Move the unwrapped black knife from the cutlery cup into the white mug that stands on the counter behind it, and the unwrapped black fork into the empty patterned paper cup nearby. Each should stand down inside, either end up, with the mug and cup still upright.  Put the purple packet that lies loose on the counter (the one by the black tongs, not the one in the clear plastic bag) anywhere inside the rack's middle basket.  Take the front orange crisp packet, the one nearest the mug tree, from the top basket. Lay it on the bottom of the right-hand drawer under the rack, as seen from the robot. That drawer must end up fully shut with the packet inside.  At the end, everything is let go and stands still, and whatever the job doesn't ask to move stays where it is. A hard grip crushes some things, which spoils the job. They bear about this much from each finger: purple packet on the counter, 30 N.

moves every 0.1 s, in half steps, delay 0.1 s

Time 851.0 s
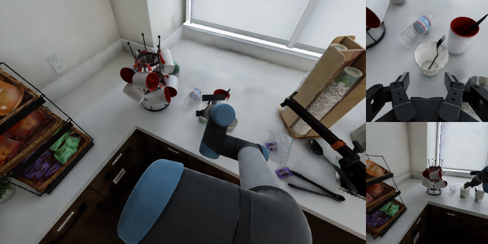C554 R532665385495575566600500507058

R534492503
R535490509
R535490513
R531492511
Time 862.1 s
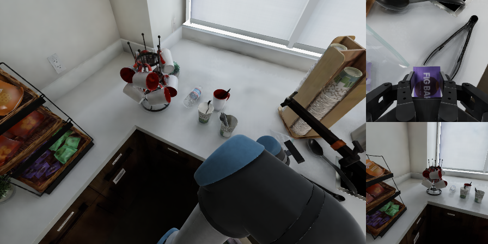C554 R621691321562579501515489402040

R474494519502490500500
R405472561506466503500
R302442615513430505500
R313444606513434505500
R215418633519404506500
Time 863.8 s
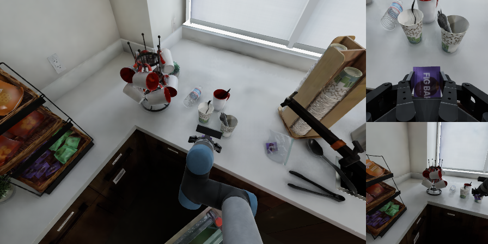C554 R521665345515572568596506471040

R445486489504482500500
R473492494502490500500
R488496499
R494500501
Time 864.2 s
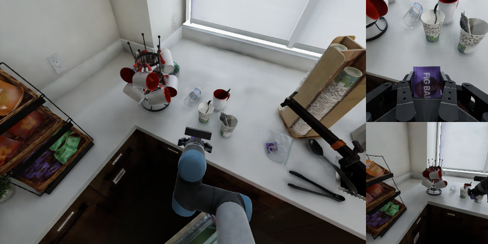C554 R515663343510571570598506479040

hold
hold
hold
hold
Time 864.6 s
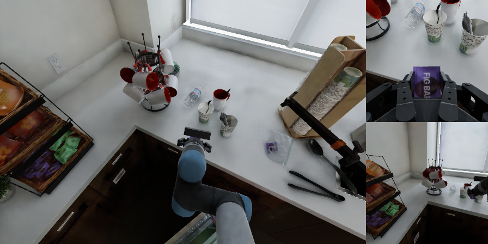C554 R514663343510571570598506480040

hold
R487496511500496500500
R443482539502482500500
R375462580506462499500
R284440618510438499500
R305446602510444499500
R225432614512426499500
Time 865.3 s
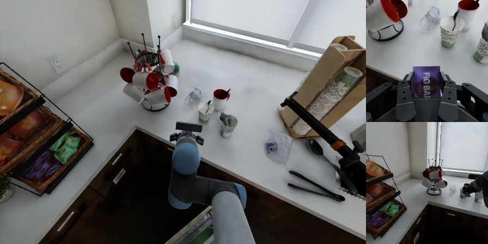C554 R498659353498569572600506497040

R283448580510444499500
R196436580512426501500
R258450555510442501500
R164438541512422501500
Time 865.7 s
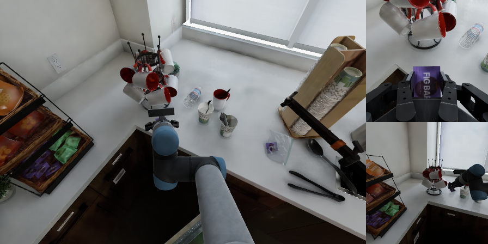C554 R468652364478566572597506524040

R235452525510440501500
R298464513508454501500
R224456487510440503500
R284466486508452501500
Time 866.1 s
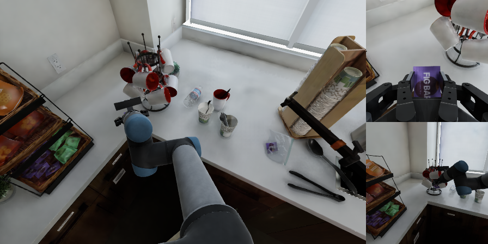C554 R437646367461562567588505547040

R182452451512432503500
R247462455508446503500
R183456417512432503500
R258466428508448503500
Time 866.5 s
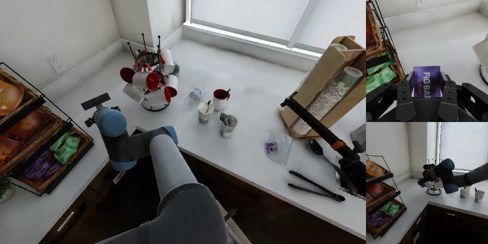C554 R404642362444559558574503568040

R227464399511442505500
R298474418508458503500
R292474405508456503500
R329480413506464503500
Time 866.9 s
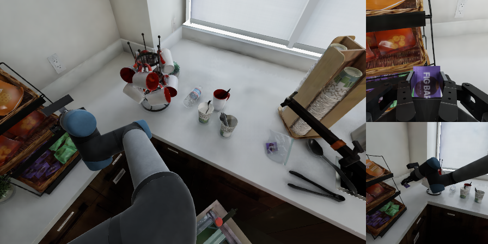C554 R375638352432556547557501582040

R375484435504472502500
R420490457502482502500
R456494476502490500500
R479496488
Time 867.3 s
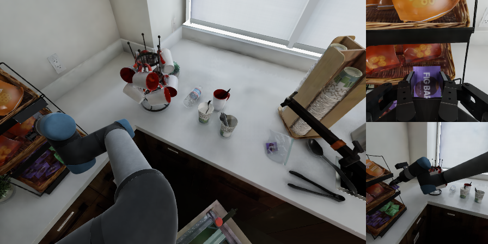C554 R361636344427555540548500588040

R489498495
R494498499
hold
hold
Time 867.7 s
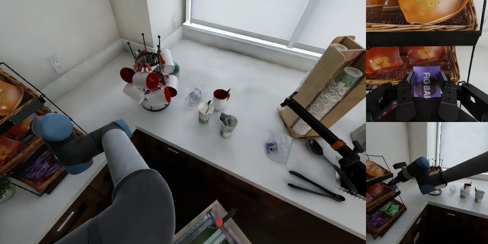C554 R359636343426555540547500588040

hold
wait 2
R489510509
R453534533
R407570559
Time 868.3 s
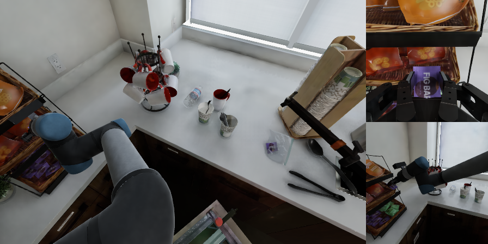C554 R358637344426555540547500588040

R367604577
R349624580
R365616565
R404586543
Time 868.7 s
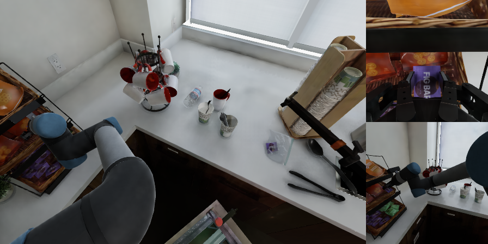C554 R343649353427555540547500588040

R440554526
R469530513
R484514505
R492506503
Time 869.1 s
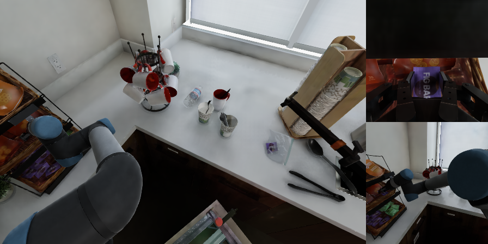C554 R336655356427555540547500588040

R496502500
hold
hold
hold
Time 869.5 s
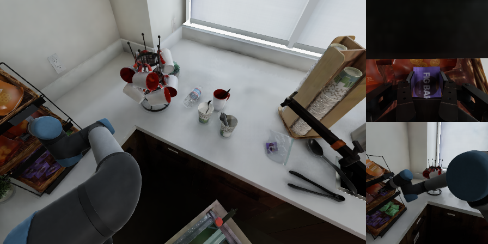C554 R335656356426555540547500588040

hold
R502498500500500500510
R502500500500500500510
R502500500500500500510
R502500500500500500510
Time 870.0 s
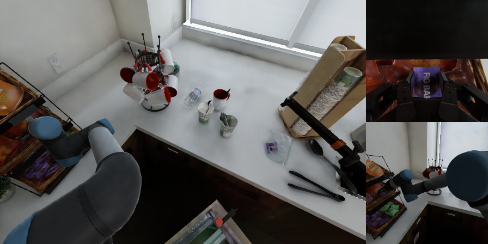C554 R335656357426555540547500588046

hold
hold
hold
hold
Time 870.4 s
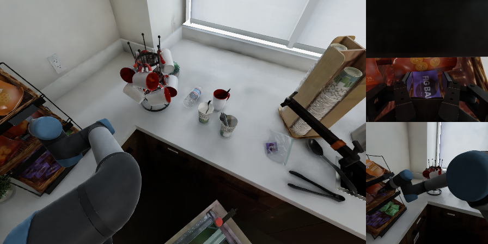C554 R336655356426555540547500588050

hold
hold
R500496500
R500496500
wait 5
R510494501502500500500
R537480505510498499500
R575456505522496498500
R623432503534492495500
R666412497548490494500
R703400483557488489500
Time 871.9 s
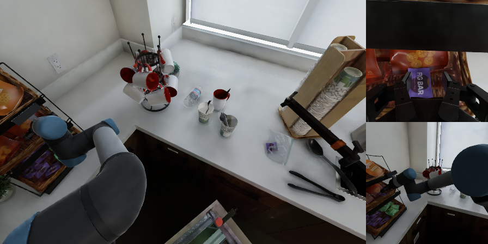C554 R346650357426551543545490589050

R728394465565488486500
R680420467553492487500
R682424451555492485500
R677434441553494485500
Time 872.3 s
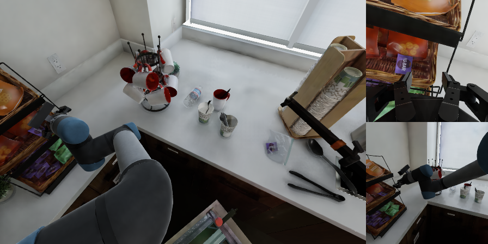C554 R370638354426543552540467585050

R676438431553494483500
R660448429549496483500
R625462440539496486500
R582476456527498489500
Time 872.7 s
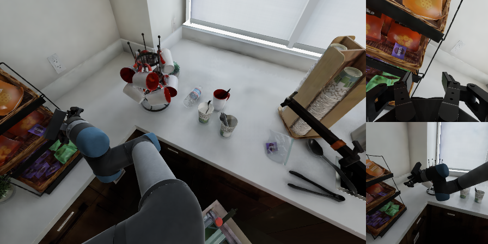C554 R390630346428537559536447577050

R548488473516498495500
R525496486508500497500
R511500493
R506500497
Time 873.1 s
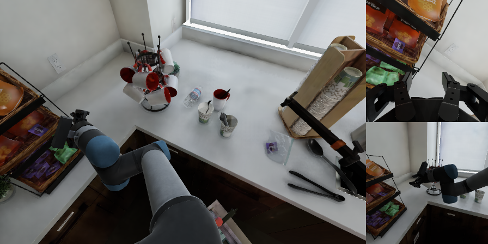C554 R396629343428534561534441573050

hold
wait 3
R500506502500500498500
R503520506501498494500
R505544514505494487500
